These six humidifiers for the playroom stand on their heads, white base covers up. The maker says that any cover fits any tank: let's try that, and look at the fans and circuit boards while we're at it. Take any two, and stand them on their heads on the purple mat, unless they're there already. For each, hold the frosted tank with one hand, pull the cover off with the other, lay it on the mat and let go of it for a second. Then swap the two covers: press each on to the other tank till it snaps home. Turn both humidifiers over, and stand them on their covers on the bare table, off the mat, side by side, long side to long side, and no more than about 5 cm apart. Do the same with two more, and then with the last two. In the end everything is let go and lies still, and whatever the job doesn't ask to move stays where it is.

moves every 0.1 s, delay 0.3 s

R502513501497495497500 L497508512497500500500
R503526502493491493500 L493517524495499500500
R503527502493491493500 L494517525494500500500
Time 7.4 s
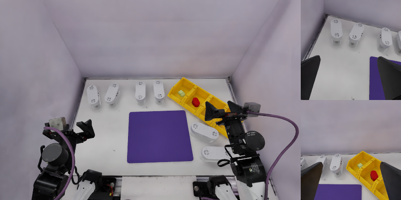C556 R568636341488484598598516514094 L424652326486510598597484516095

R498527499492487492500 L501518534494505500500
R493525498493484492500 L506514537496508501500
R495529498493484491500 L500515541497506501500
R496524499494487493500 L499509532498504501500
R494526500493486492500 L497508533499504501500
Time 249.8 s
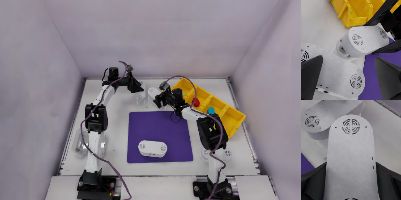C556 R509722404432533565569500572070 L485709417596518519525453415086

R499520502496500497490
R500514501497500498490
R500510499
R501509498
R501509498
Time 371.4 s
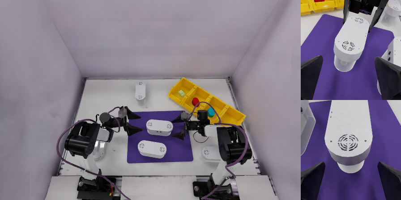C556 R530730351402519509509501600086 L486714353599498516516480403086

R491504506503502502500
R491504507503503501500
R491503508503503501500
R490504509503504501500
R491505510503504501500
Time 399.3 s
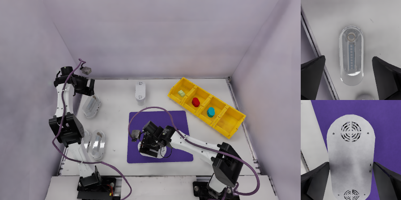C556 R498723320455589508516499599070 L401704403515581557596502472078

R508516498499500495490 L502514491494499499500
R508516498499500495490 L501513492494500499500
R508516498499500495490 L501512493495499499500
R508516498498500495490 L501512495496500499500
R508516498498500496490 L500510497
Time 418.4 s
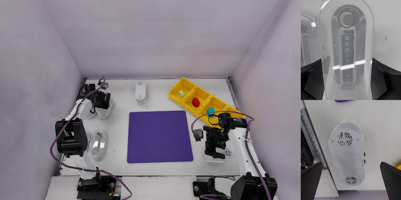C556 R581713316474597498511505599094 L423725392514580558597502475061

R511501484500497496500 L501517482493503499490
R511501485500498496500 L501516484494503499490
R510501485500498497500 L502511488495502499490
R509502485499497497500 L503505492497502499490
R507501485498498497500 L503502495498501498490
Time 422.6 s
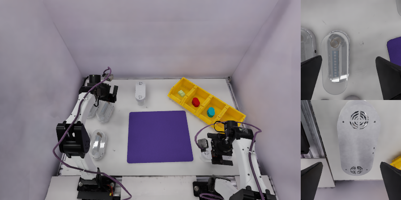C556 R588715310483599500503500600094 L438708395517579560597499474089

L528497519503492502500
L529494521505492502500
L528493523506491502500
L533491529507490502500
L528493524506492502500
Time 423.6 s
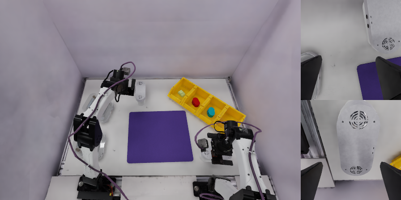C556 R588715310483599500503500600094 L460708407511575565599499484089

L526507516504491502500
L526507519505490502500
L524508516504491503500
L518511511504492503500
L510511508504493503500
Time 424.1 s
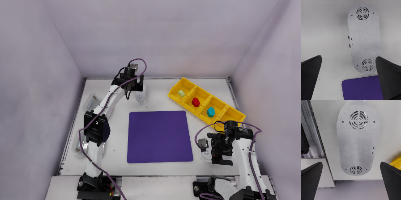C556 R588715310483599500503500600094 L473708416508571570600498490089

L504511507504493503500
L502511508504493502500
L502516505503494503500
L504520503502495503500
L504520502501495504500
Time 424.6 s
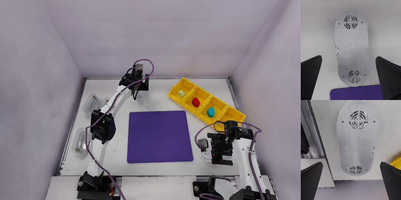C556 R588715310483599500503500600094 L479711420505568573600498495089

L505517503502496503500
L504516503502496503500
L502513502502496503500
L501511502501496504500
L501509501501496504500
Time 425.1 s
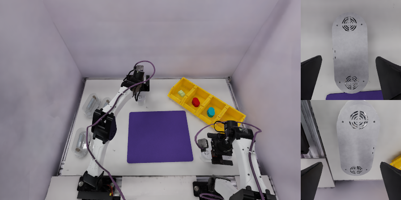C556 R588715310483599500503500600094 L480714421504567574600498497089

L501509501501497504500
L501507501501497503500
L501505501501497503500
L500506500501497503500
L500505500500498502500
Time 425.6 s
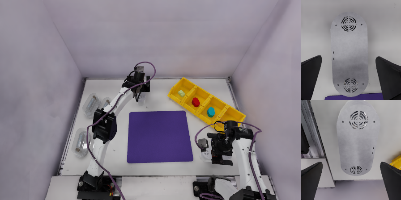C556 R588715310483599500503500600094 L481716421503566575600498498089

L499502500
L498500500
L498499500
hold
hold
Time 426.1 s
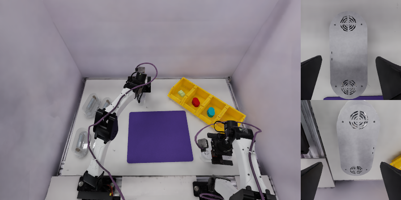C556 R588715310483599500503500600094 L481718421499566575600501500089

R502506503
R503511506
R505517509 L500504500
R506520511 L500508500500499500500
R505522509 L501515501
R503521507 L500518503
R502518504 L500517505
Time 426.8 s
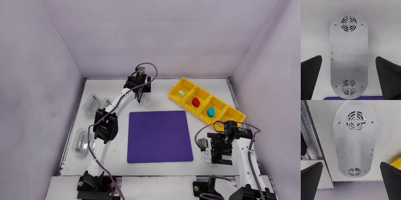C556 R589718311483599500504500600094 L481718421499566575600501500089

R501515503 L500516505
R501513503 L500514505
R501513502 L500513504
R501512502 L500511504
R501512501499499500490 L499512503500500500496
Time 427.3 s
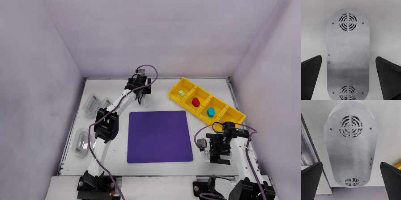C556 R589724312483599501504500600094 L481723422499566575600501501089

R501512501499499500490 L499512503
R501510500499499500493 L499511502
R501507500 L500508502
R501505500 L500506501
R500504500 L499505501
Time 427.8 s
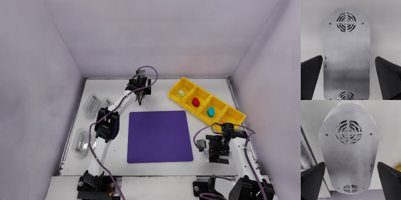C556 R590727313483599501504500600085 L482726423499566575600501501087

R500504499 L499504501
R500504498 L499504501
R500503498 L499504500
R500502499 L499503500
hold
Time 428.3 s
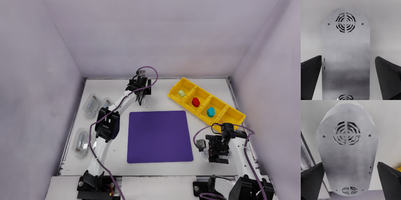C556 R590728313483599502504499600085 L482727423499565576600500501087

hold
hold
hold
L499500500500500500460
L500501500500500500460
L500500500500500500460
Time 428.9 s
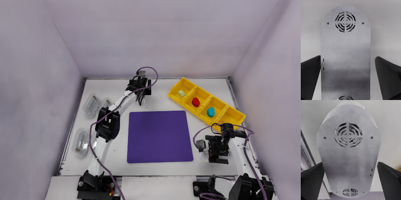C556 R590729313483598500504500600085 L482728423499566575600501501087

L502500500500501500460
L502500500500501500460
L502500500500501500460
L502500500
L502500500
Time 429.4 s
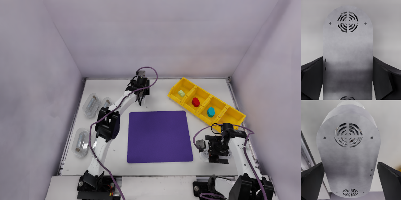C556 R590729313483598500504500600085 L481728423498566575600501501070

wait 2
R500500499500500500460 L502486500
R500500499500500500460 L501471500
R500500500500500500460 L502456499500503500490
R501499501501500500460 L502443497500505500490
R501499501501500500460 L502437499502506499490
R501499501501500500460 L505442490504512499490
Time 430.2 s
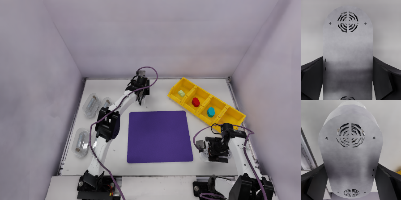C556 R589729312483598500504501600070 L481727423498567574600502501070

R501499501 L507452480504519499490
R501486501 L508462468504524499490
R500472501 L512455466507527497490
R493459502 L517442475512527494490
R486448504 L520436483515526492490
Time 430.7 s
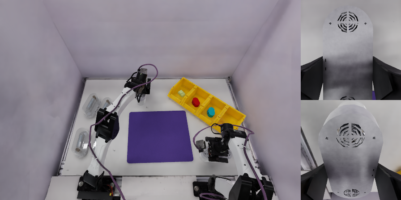C556 R589729312483598500504501600070 L483723417506573568599503488070

R482451502501501499490 L520441488515523492490
R470465498499503500490 L518448486513522493490
R461478495497505500490 L517454484512521494490
R455485497497507500490 L517455482511521494490
R468486499499508500490 L515454489512516494490
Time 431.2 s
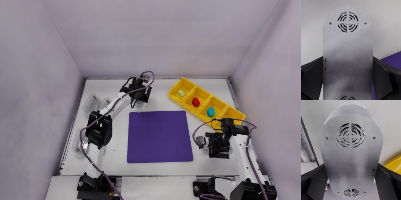C556 R586717315483599502501498600070 L486721404526575561592500461070

R469486504501510500490 L516452489512516494490
R467488506501510500490 L516452488512517493490
R457488509502508500490 L517454483511520493490
R466489510503507500490 L515455487511516493490
R466488512504509500490 L516455486511517493490
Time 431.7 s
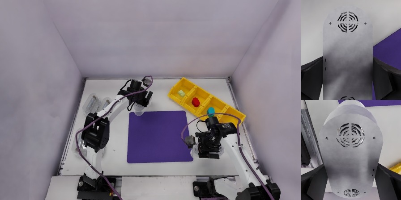C556 R573715313484599498501502600070 L488721397538575555583498445070

R464488513504510500490 L517457484511518493490
R455488514504508501490 L518458479510521493490
R463489513504507502490 L517458484510517493490
R463489513505508502490 L518458482510518493490
R461488513505508502490 L519459479509519494490
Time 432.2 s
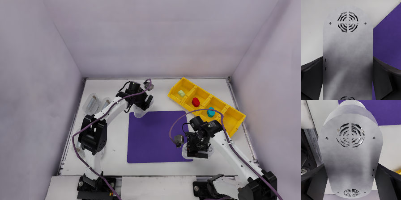C556 R559714314486599496503504600070 L490720390548574547573497431070

R452487513505507501490 L519461473508522494490
R460488511504506502490 L518462477507518494490
R461488512504507502490 L517464474507519494490
R460488512504508502490 L516466472506519494490
R452487512504507502490 L516468468505522494490
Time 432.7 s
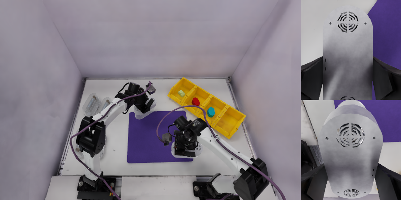C556 R543714315486599497504504600070 L494718384558571539558497419070

R461489508503505502490 L515467473505518494490
R461489508503506502490 L516467472505519494490
R459487509504506503490 L516468470505520494490
R450486511504506503490 L516468466505522494490
R460488507503505503490 L514468471504518494490
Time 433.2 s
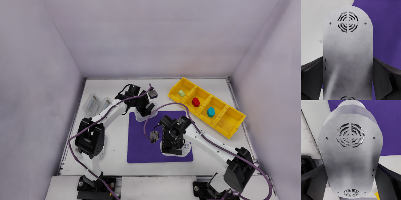C556 R531714317487599497507504600070 L496718378564571529545497411070

R461490505503505502490 L514470469504519493490
R461490506503506502490 L514473468503520493490
R452489507503505502490 L515475465503522493490
R461490505503504502490 L514474470503518494490
R472502502502504502490 L513483473503518493490
